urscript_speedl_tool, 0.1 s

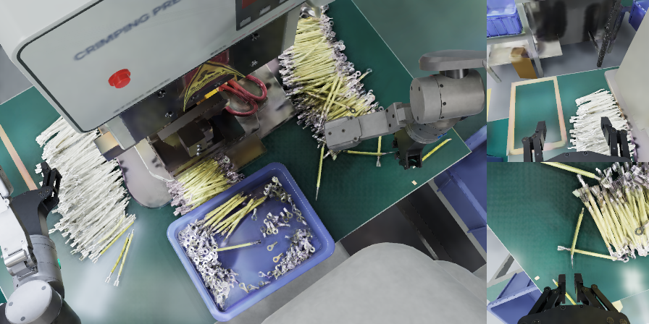R 251 1030 260, 0 100 -1, -15 1 99, 12. L -319 923 187, -35 55 76, 90 -2 43, 72. Camera 1070, 0 97 23, 100 0 0

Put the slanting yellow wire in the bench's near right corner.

speedl(in_tool([0.033, 0.013, -0.001, -0.03, 0.02, 0.24]), a=5) # right
rq_move(216) # right
speedl(in_tool([0.000, 0.000, 0.000, 0.00, 0.00, 0.00]), a=5) # left
rq_move(0) # left
